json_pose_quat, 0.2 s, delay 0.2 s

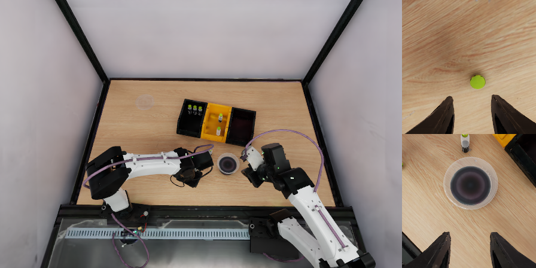R 186 -169 159, 37 43 -83, 76 -65 1, 35. L 155 56 46, 8 -3 -100, -35 -94 0, 31. Camera -133 -22 968, 49 5 -87, 11 -99 0
{"right": {"position": [0.186, -0.169, 0.159], "rotation": [0.121, -0.866, -0.403, -0.269], "gripper": 0.035}, "left": {"position": [0.155, 0.056, 0.046], "rotation": [0.006, 0.983, -0.176, 0.044], "gripper": 0.031}}

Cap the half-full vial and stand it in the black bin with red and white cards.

{"right": {"position": [0.186, -0.168, 0.159], "gripper": 0.036}, "left": {"position": [0.158, 0.052, 0.022], "rotation": [0.011, 0.983, -0.176, 0.047], "gripper": 0.030}}
